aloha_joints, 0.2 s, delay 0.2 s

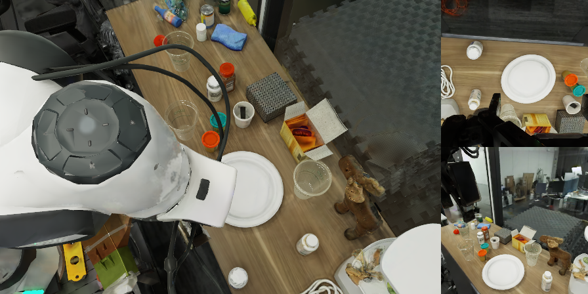R joints -3 -35 -15 -145 -2 116 -20, 375 -107 415, 11 10 -99, -7 99 9, 81. Camera 364 -270 948, 18 38 -91, 90 -43 0
[-0.055, -0.610, -0.254, -2.528, -0.031, 2.027, -0.347, 1.00]

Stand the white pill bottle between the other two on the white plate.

[-0.059, -0.531, -0.291, -2.560, -0.044, 2.127, -0.377, 1.00]
